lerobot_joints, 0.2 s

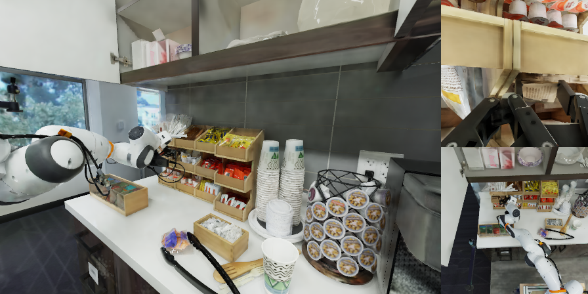R joints 36 80 -26 -31 36 170 -10, 887 444 202, 80 36 -47, -40 91 1, 44. Camera 222 -412 435, 79 59 -16, 60 -80 2
{"j1.pos": 36.1, "j2.pos": 80.0, "j3.pos": -26.5, "j4.pos": -30.8, "j5.pos": 36.1, "j6.pos": 170.4, "j7.pos": -9.8, "grip.pos": 50}

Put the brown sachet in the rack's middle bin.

{"j1.pos": 36.2, "j2.pos": 79.5, "j3.pos": -26.6, "j4.pos": -31.5, "j5.pos": 36.4, "j6.pos": 170.9, "j7.pos": -10.5, "grip.pos": 4}
